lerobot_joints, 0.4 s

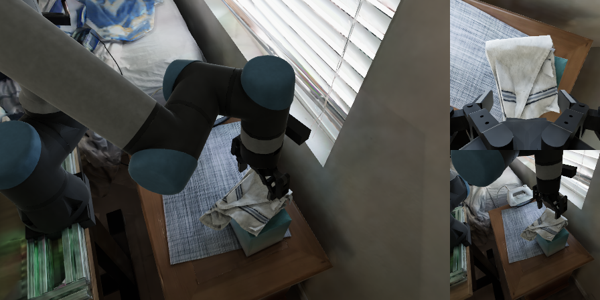R joints -219 -84 123 -130 -88 -56, 441 -177 232, 3 1 -100, 29 -96 0, 85. Camera 247 -465 788, 23 56 -79, 92 -38 0
{"j1.pos": -219.2, "j2.pos": -84.2, "j3.pos": 123.0, "j4.pos": -130.0, "j5.pos": -88.4, "j6.pos": -56.0, "grip.pos": 100}

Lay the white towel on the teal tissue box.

{"done": true}
